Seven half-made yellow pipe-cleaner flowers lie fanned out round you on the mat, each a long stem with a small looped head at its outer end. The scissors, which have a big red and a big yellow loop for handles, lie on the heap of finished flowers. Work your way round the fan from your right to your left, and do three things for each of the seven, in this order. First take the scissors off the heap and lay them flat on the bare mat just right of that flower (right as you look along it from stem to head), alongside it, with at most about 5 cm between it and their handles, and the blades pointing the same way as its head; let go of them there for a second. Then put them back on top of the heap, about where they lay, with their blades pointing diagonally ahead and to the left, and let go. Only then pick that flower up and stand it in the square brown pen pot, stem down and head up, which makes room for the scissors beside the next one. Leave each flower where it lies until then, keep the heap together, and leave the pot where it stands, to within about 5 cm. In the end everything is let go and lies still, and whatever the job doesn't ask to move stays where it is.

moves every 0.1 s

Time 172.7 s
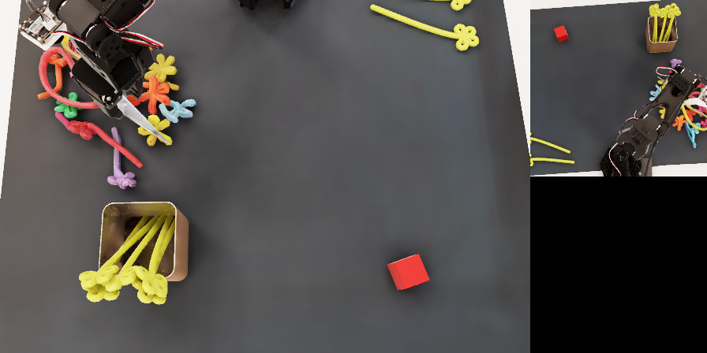C576 R463628301498600499562502579024

R496508503502503497500
R498508501501502499500
R499508501
R498508500
R498507500
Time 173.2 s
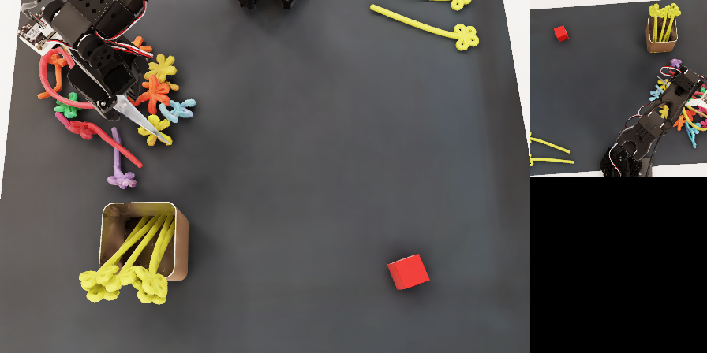C576 R461631301499600500563500577024

R499507500
R500505500
R500502499
R498500498
R498500498500501500476
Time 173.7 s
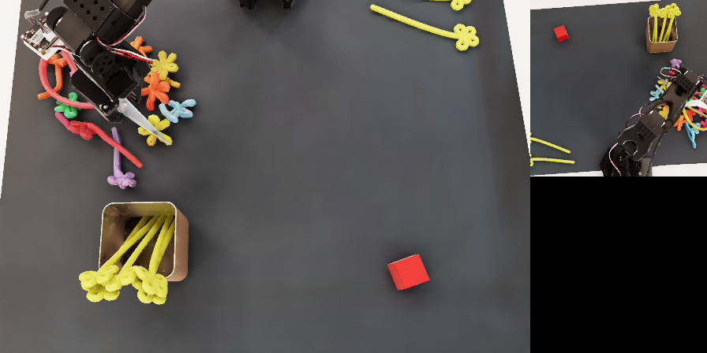C576 R461633301500600501564499577020

R500500499500501500476
R500500499500500500485
R500500500500500500485
R500500500500500500485
hold
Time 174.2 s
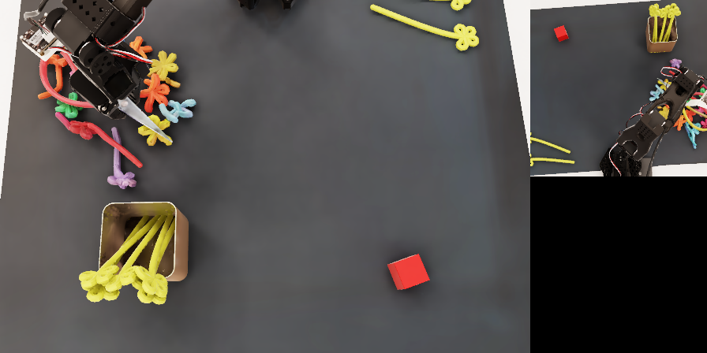C576 R461633301500600501564499577016

hold
R500491499
R500481498499499501490
R505475495
R509471491498497502490
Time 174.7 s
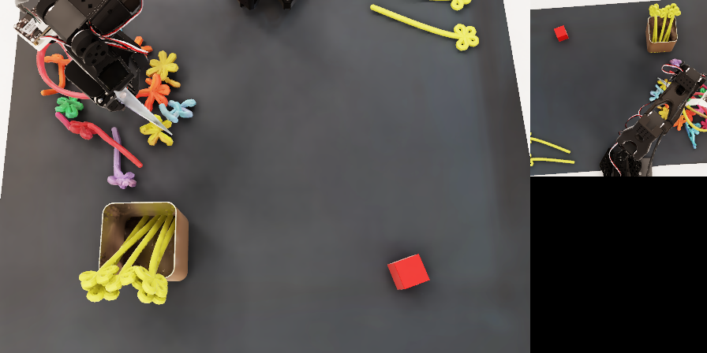C576 R463627301502600503564496577016

R519481487498496502490
R526491485498496502490
R530496486499495501490
R531498488499496501490
R532498489498495502490
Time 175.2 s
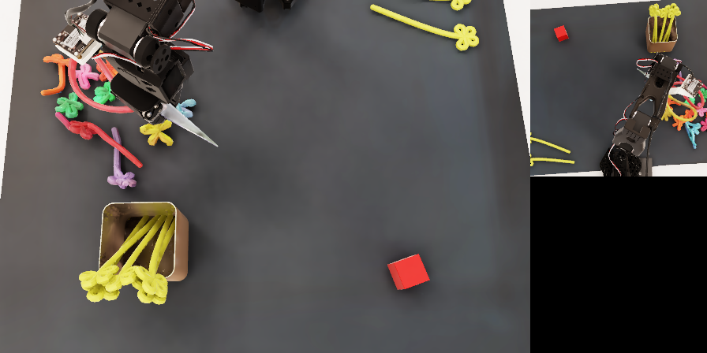C576 R475623296501600503560497580016

R531498489498495502490
R531498490498495501490
R532498491498495501490
R533498492498496501490
R533499493498495501490
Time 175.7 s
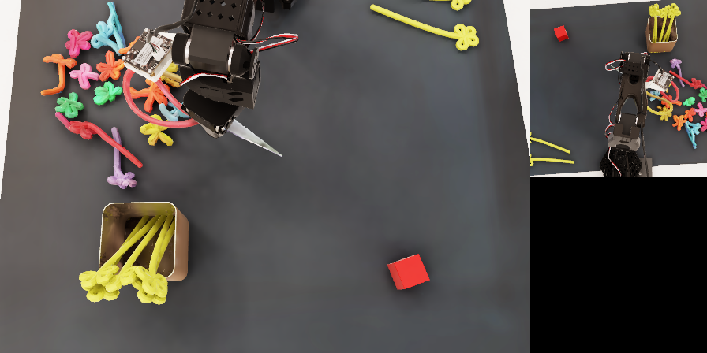C576 R493623292499600502555498584016

R533499495498495501490
R533498496498495500490
R533498498498495500490
R533499500498495500490
R534499502498495500490
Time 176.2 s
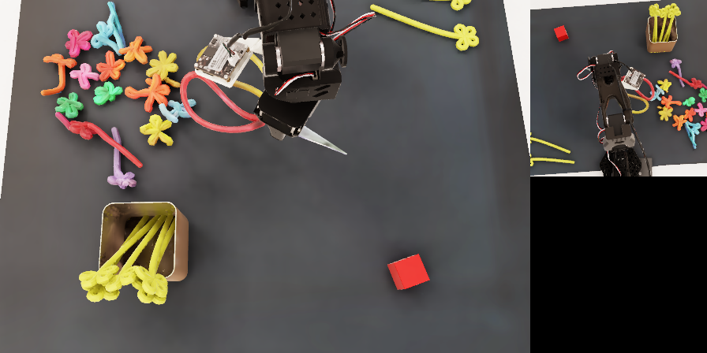C576 R510623292498600502549499587016

R534499504498495500490
R533500505498495500490
R532500506499496500490
R533501508499496500490
R533502509499495500490
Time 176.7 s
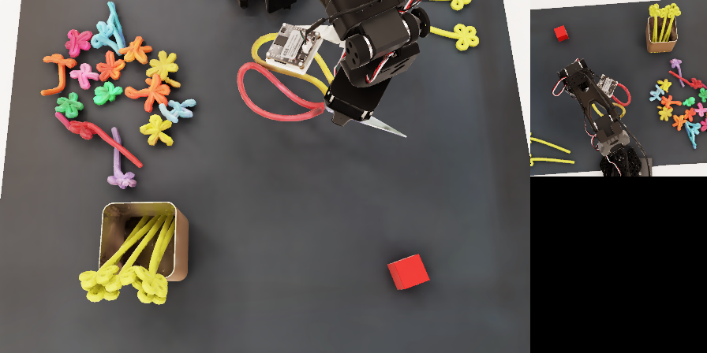C576 R526624297497600502544499590016

R532502510499495500490
R532502510499495499490
R532504511499496499490
R532505511499496499490
R531505512499496499490
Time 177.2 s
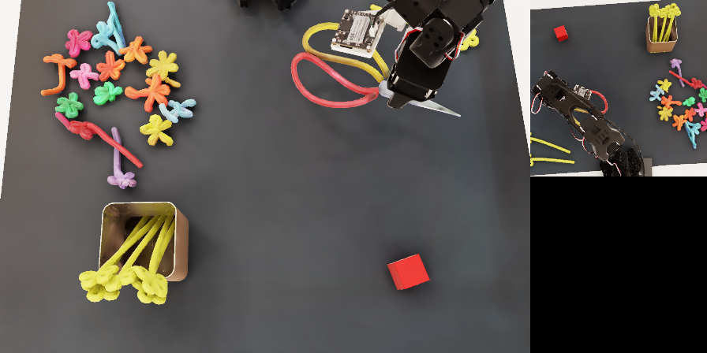C576 R542626303497600501539500592016

R531505513500496500490
R528507513500496500490
R523508513
R517506511
R511508505499498499490
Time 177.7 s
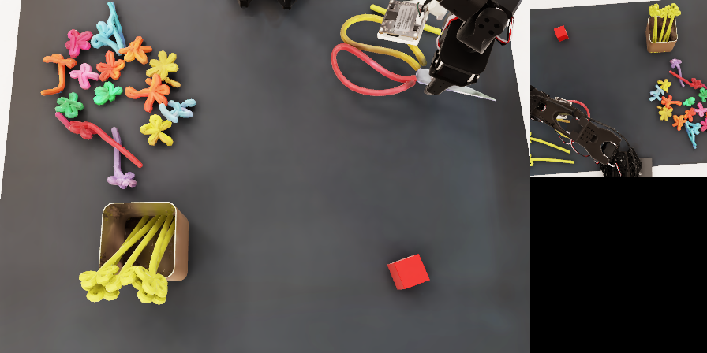C576 R553630308496600501536500593016

R505511503
R503511502
R502509502
R502508502
R502507502
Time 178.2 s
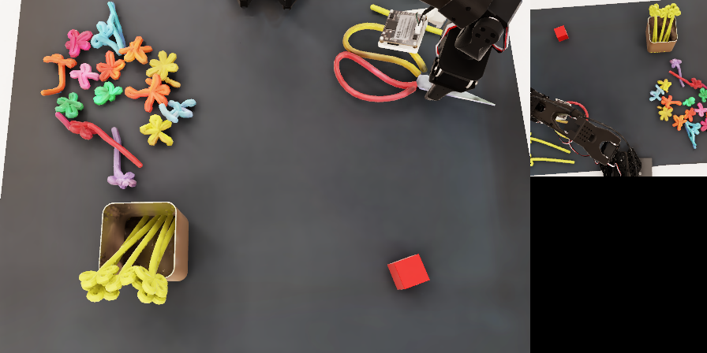C576 R554635308498600500536501593016

R502507502
R502507501
R502505501
R501502501
R501501501
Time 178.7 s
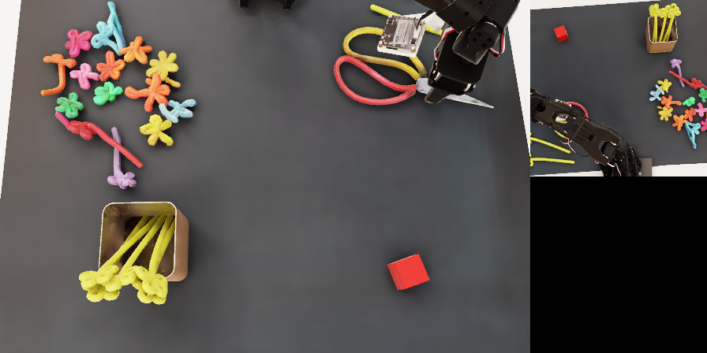C576 R555636308499600500536501593016

R501501501
R501501501
R502501502
hold
hold
hold
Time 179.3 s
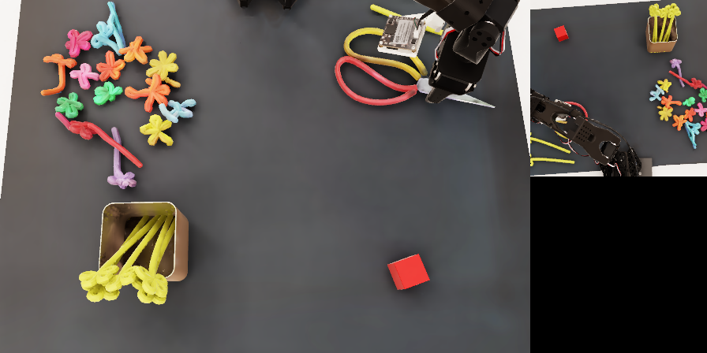C576 R555636308500600499536501593016

R500500501500499500514
R500500501500499500510
R500495500500500500508
R500489499
R502484499
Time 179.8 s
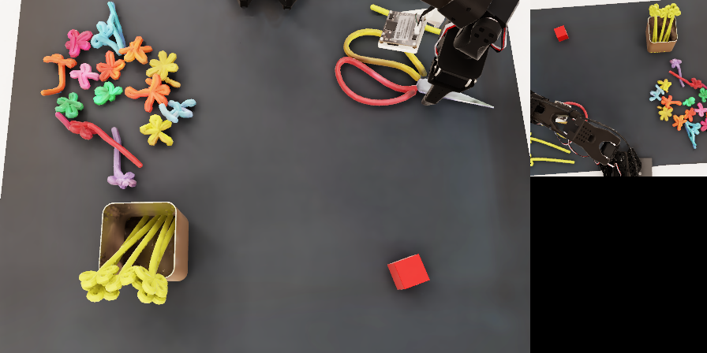C576 R555635309497600501535500594025

R503482499499500499500
R503487499
R501495499
R500498500
R501497499
R501497499
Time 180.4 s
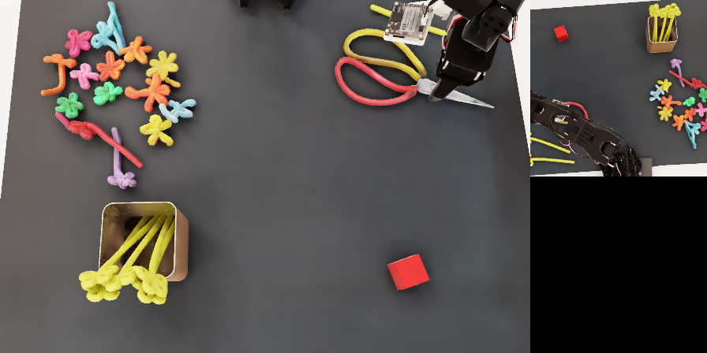C576 R556632309499600500535501594025

hold
hold
hold
hold
hold
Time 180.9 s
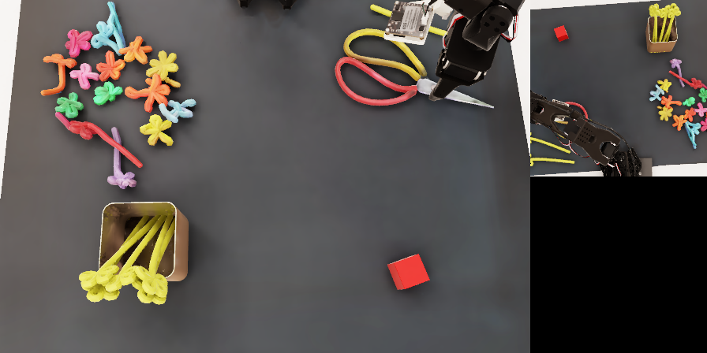C576 R556632309499600500535501594025

hold
R499505499
R497510498500499501500
R498510497
R498508498500499501500
R498508498
R498509498
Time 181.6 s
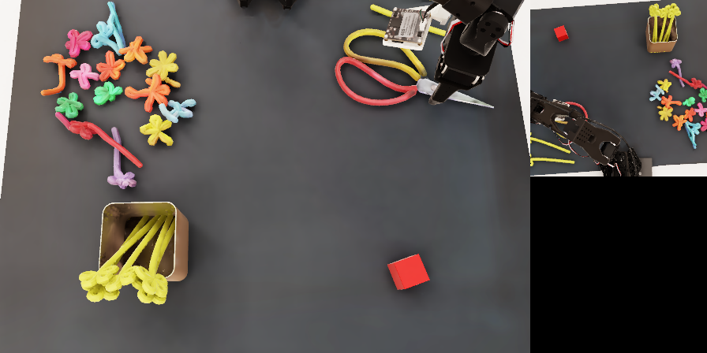C576 R556634309500600499534501594025

R498510499
R498510499
R498507499500500500475
R498504499500500500475
R499503498500500500485
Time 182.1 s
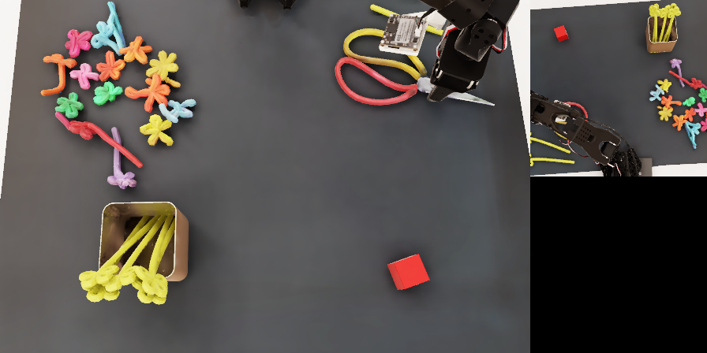C576 R556636309500600499534501594016

R499503498500500500485
R499503499500500500485
R499503499
R498502498
R499502499
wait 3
R500491501
R501482500
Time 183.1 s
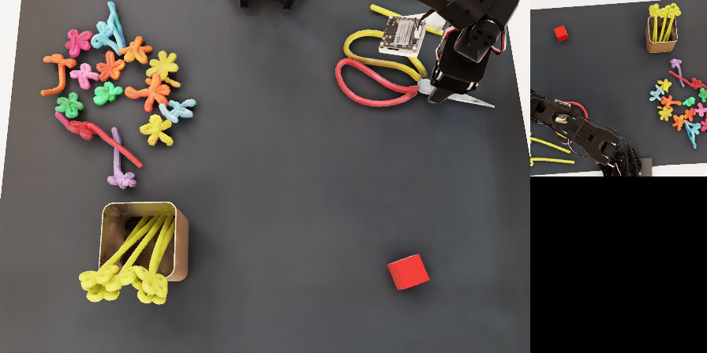C576 R555636309499600500534501594016

R499473497499500499490
R496467494498500497490
R486472490498502497490
R478481486498503498490
R472488487499503499490
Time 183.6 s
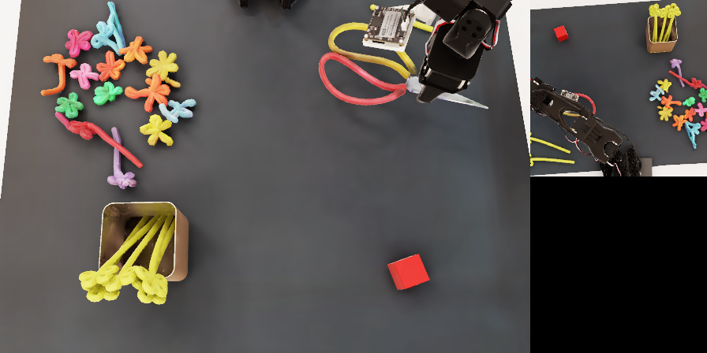C576 R548626304499600499536501593016

R471490489499503499490
R471490489499504499490
R472491488498504499490
R472491488498503498490
R471492489498503499490
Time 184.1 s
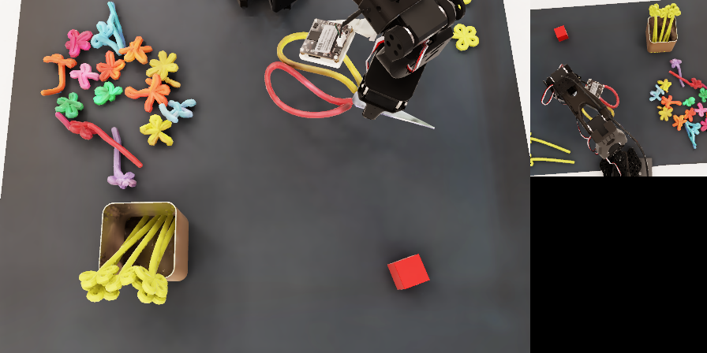C576 R531624298498600500541501591016

R471493489498504499490
R471493489498505499490
R470493490498505499490
R469494492498504499490
R469494494498504499490
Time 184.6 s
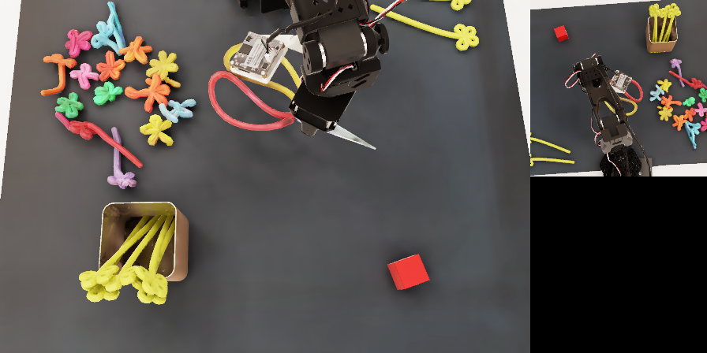C576 R515624293498600501548500588016

R469494494498504500490
R469494495498504500490
R469495497498504500490
R468495500498504500490
R468495501499504500490
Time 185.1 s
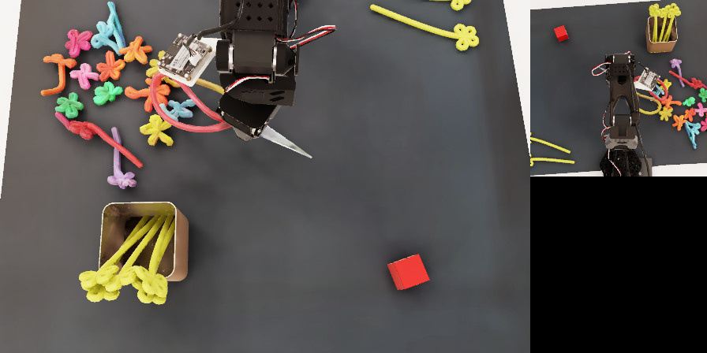C576 R500624292499600501553500585016

R469495502499505500490
R469495504499505500490
R469494505498504500490
R469494506499504500490
R469494508499504500490
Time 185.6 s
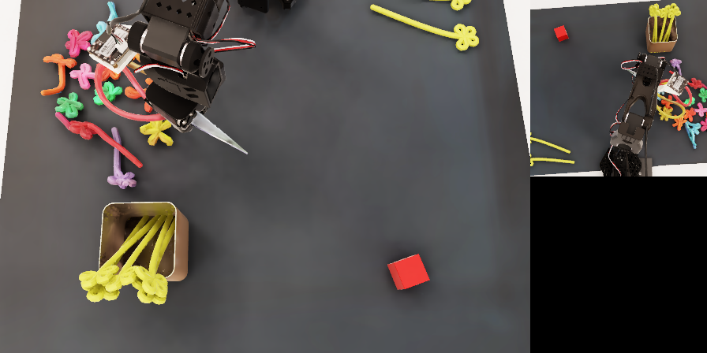C576 R481624294499600502559499580016

R469494508499504500490
R469494508499505500490
R470494509499504500490
R473497511499504501490
R477500510499503501490
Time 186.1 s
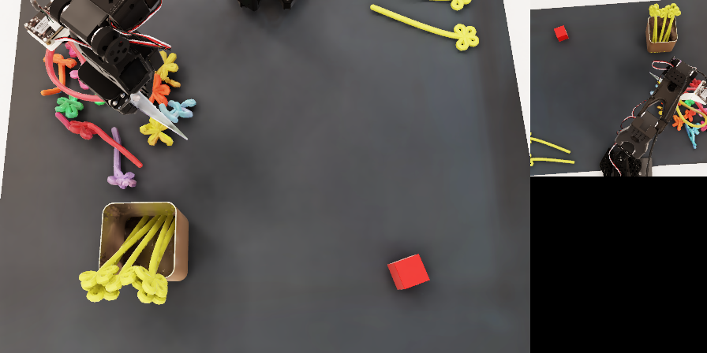C576 R466624300501600503565497576016

R483499507
R491502501
R497506498498501502490
R499507499
R499505499
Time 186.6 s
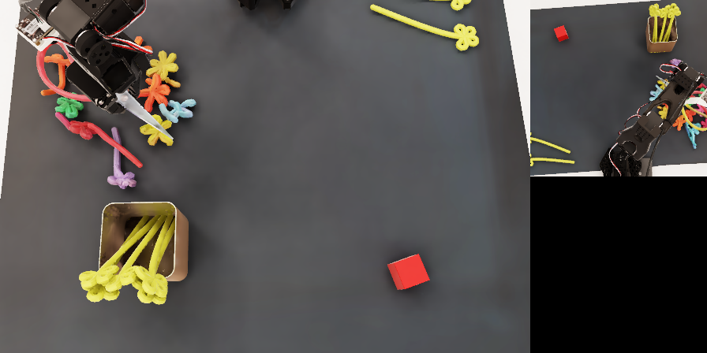C576 R463628301501600502566498575016

R498503499
R499500498
R499499498
R499501498
R499502498
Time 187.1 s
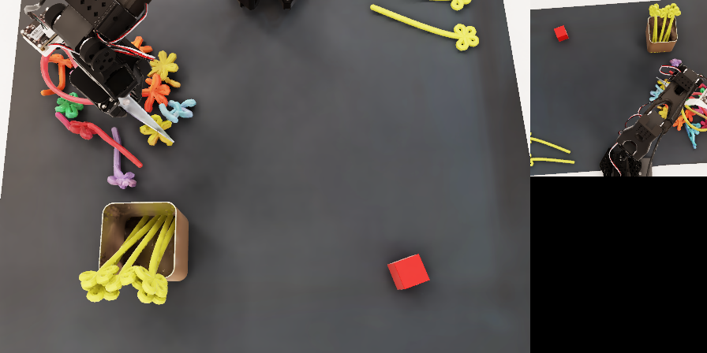C576 R462631301501600502566498575016

R499501498
R499498498
R499497498
R499496498
R499496498
R499496498
R499496498
R500497499
R500497499
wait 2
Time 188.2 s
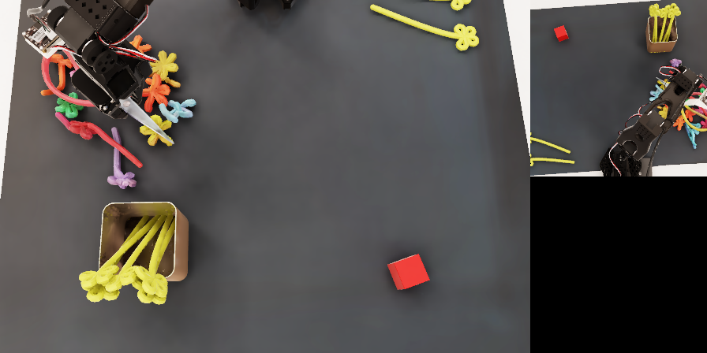C576 R462632301500600501566499575016

hold
hold
hold
R500500500500500500514
R500500500500500500509
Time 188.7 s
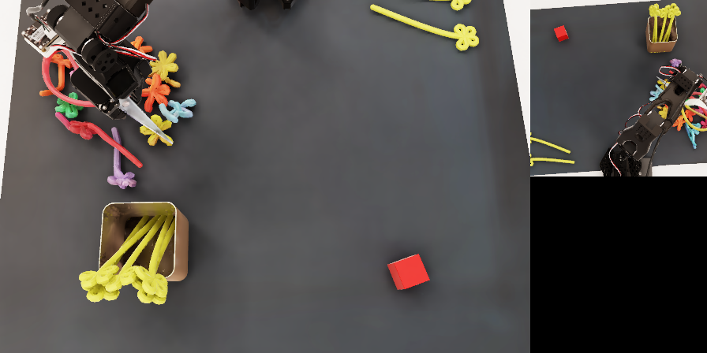C576 R462631300499600500566500575021

R500491499500499500506
R501483499
R507479494499494501493
R514481491498488502493
R521491490499482501495
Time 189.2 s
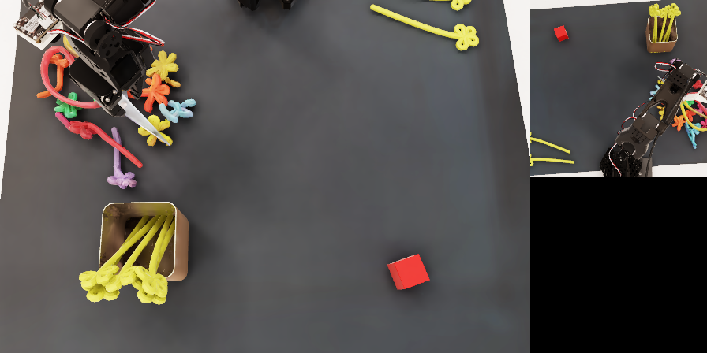C576 R465623298497600497558504582019

R524499492500480500500
R525503493501480500500
R524503493500480501500
R524503495500480500500
R524502496500480500500
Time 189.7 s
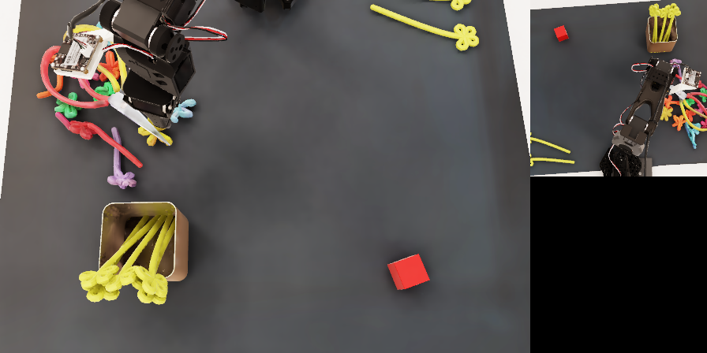C576 R478623295497600497525504597018

R523502496500480501500
R522502496500480501500
R522502496500480501500
R522502496499480501500
R522502497499480501500
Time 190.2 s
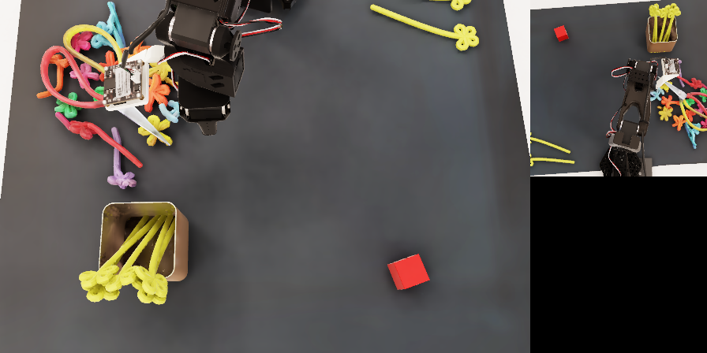C576 R489623293497600494490506599018

R522503498500480501500
R522502499500480501500
R522502499500480501500
R521502499500480501500
R521502500500480501500
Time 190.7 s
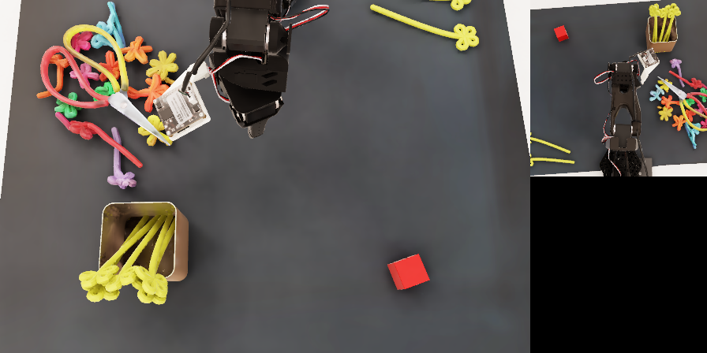C576 R500624293498600492456506589018

R521502501499480501500
R521501501499480501500
R520501502500480501500
R520502502500480501500
R521502503499480501500
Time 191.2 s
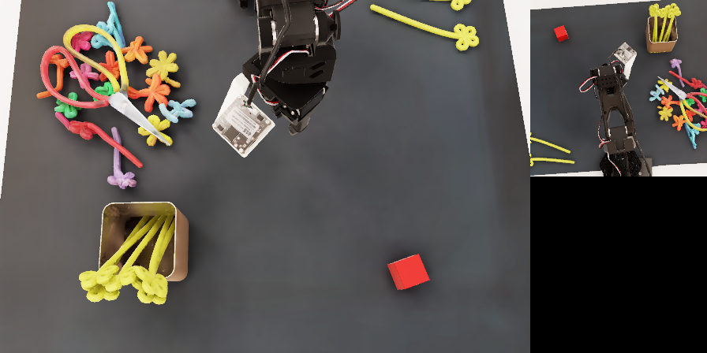C576 R511624294500600490427507568018

R521502504499480501500
R520502505499480501500
R520501505499480501500
R519501506500480501500
R519502507499480501500
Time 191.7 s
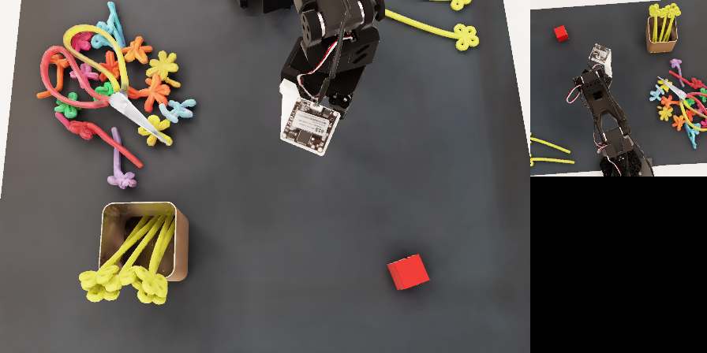C576 R521624296502599489408507538018

R519502508499480501500
R519502509499480501500
R519502509499480501500
R518502510499480501500
R517502511499480501500
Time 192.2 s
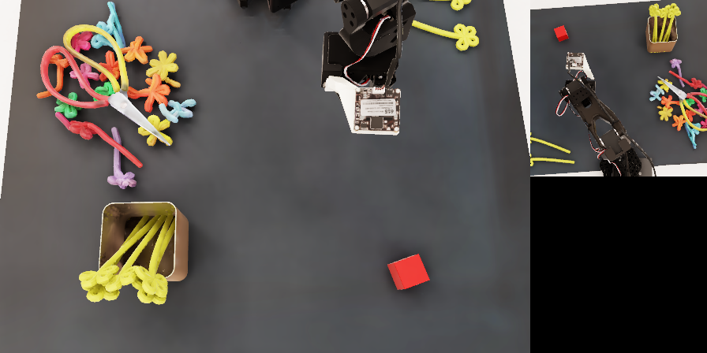C576 R531624301506599488400506503018

R517502512499480501500
R517503512499480500500
R517503512499480500500
R516502514499480501500
R515502514499480501500
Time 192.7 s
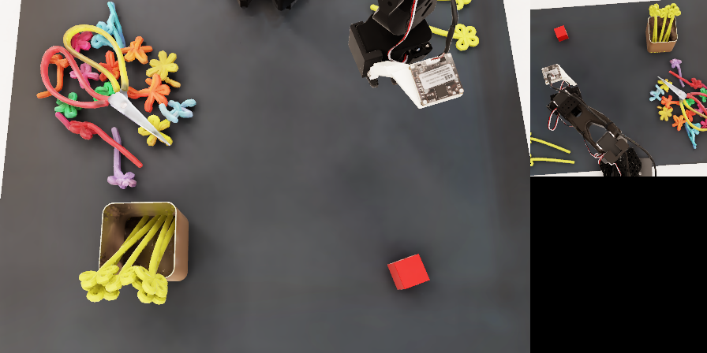C576 R539625308509599488405505468018

R514503515499480501500
R514504515498480500500
R514504516498480500500
R513504516499480501500
R512504517499480501500
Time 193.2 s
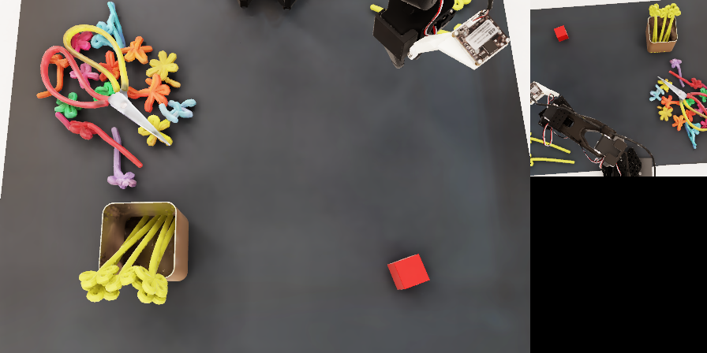C576 R546626316514598488423503436018

R512504517499480501500
R506503511499488501500
R505503509499490500500
R505504511499488501500
R506504512500488501500
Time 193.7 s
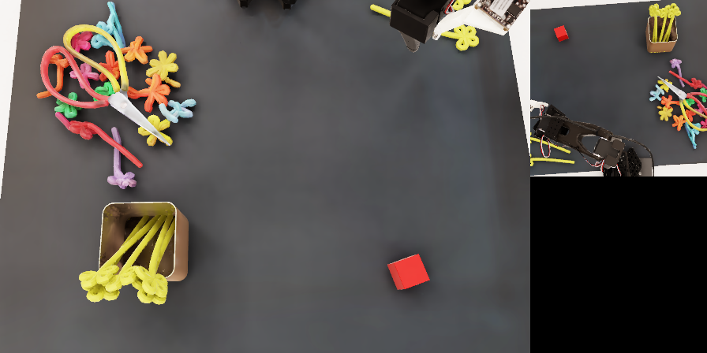C576 R550626322517598490440502420018

R503503507500493501500
R501504506500494501500
R502504507500492501500
R503503508500491501500
R503503508500492501500
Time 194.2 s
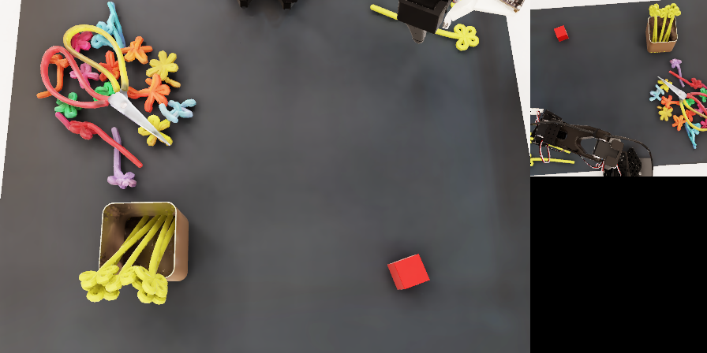C576 R552627325518598491450501414018

R503503508500493501500
R503503506500494500500
R501503503500496501500
R499503502
R499503502
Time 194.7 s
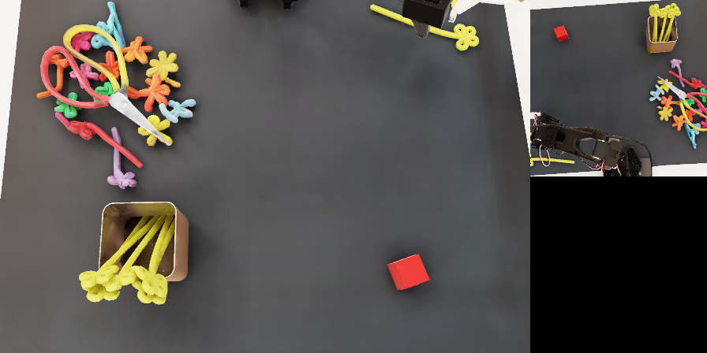C576 R553627327519598491455500411018

R499502501
R499502501
R499502501
R500502501
hold
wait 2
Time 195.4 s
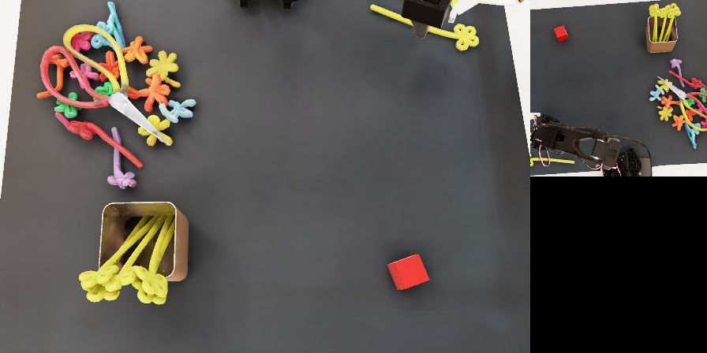C576 R552628327517598492455500410018

hold
R505503502501498503500
R510506505503496507500
R514510507504494510500
R514513509504493512500
R509514507503495509500
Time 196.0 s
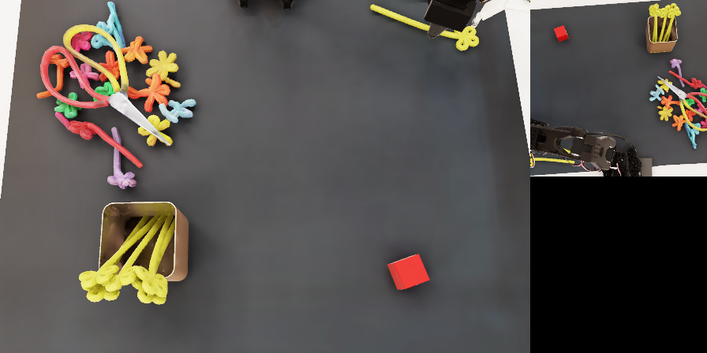C576 R557634330503600497464499407018

R505513503501498504500
R501512501
R501511501
R500508500500500501488
R498504500501500502488
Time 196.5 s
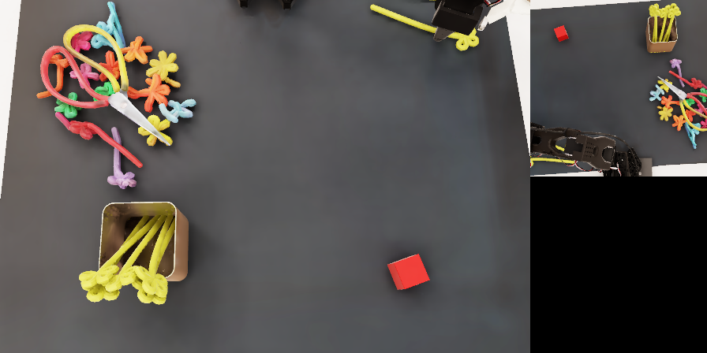C576 R560637331503600498466499406009

R497504500501501502493
R497503499
R498503499
R497503499
R497502499
R498495500
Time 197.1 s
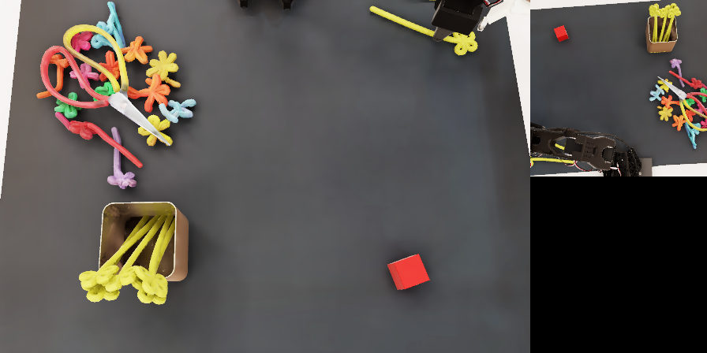C576 R560637331503600498466499406003

R498488499
R500479496499502497500
R504472494497503491500
R504472492496503488500
R503476492496503488500
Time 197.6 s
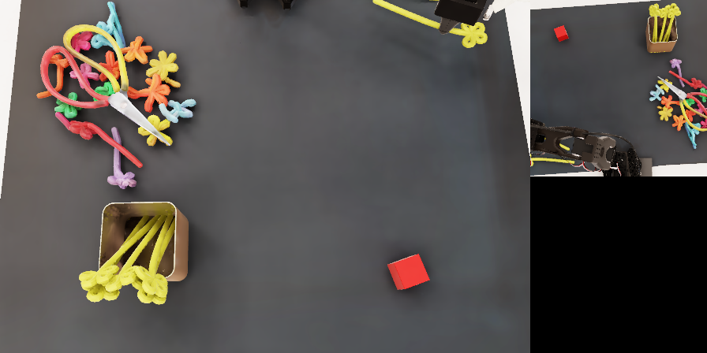C576 R559628329509599495463499407003

R502485495497502492500
R501492498499501496500
R501495499
R502495499
R502495499
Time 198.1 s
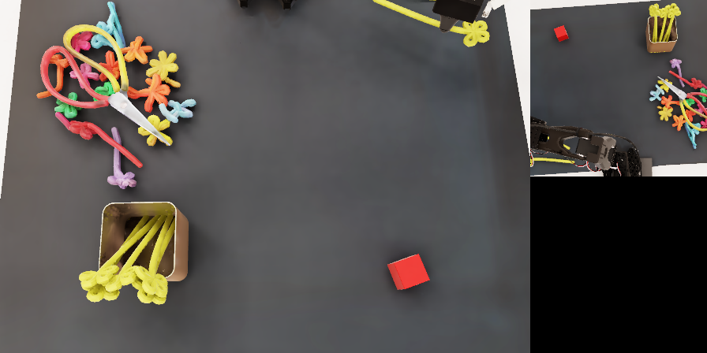C576 R559627328512599495461500408003

R502495499
R502496499
R501497499
R500499500
hold
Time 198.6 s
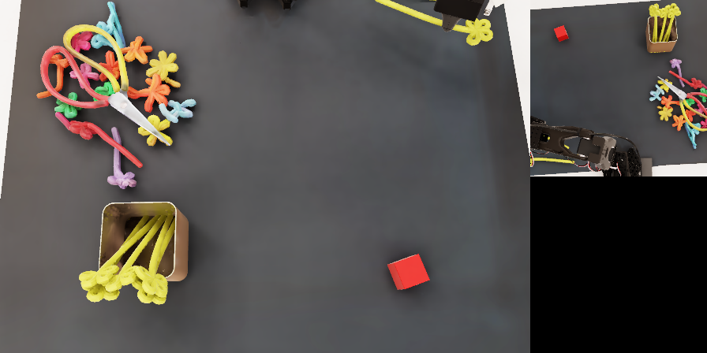C576 R559626328514599494461500408003

hold
hold
R501498495499502498500
R501496489499504497500
R501493482498507494500
R501491478497508493500
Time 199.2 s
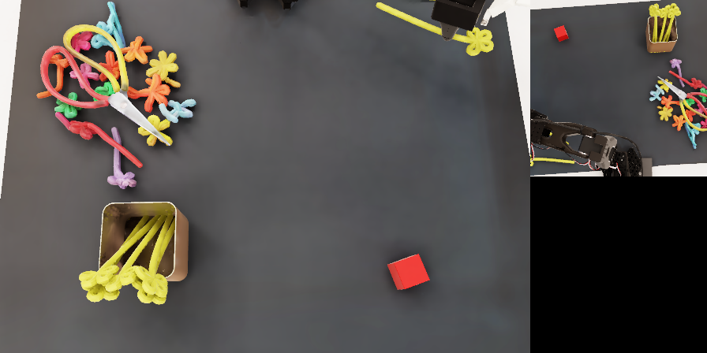C576 R559624323517598492454500411003

R499489473496510492500
R498489470495511491500
R498488469494511490500
R496488470494510492500
R493488469493510492500
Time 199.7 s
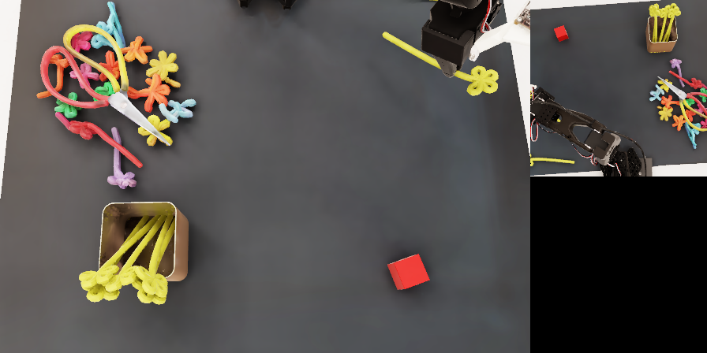C576 R557619308527594479438501422003

R492488469493511492500
R490489471493511493500
R490488471493510493500
R488488472492510494500
R486488472492510494500
